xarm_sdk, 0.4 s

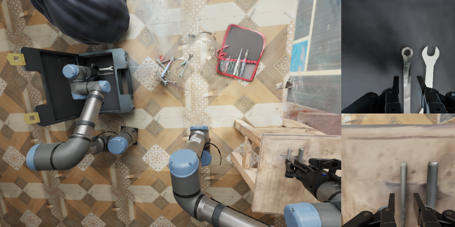R 201 -573 553, 0 0 -100, 11 -99 0, 26. L 455 500 43, 0 0 -100, 98 20 0, 25. Camera 470 -143 1175, -21 9 -97, 10 -99 -12
right.set_servo_cartesian([201.1, -572.9, 552.6, 180.0, 0.2, 6.2])
right.set_gripper_position(253)
left.set_servo_cartesian([454.5, 500.3, 43.5, -179.9, -0.2, 101.4])
left.set_gripper_position(241)

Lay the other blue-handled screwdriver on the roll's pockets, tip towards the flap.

right.set_servo_cartesian([208.9, -571.0, 559.1, 180.0, 0.2, 8.3])
right.set_gripper_position(251)
left.set_servo_cartesian([454.5, 500.2, 43.7, -179.8, -0.2, 101.4])
left.set_gripper_position(236)
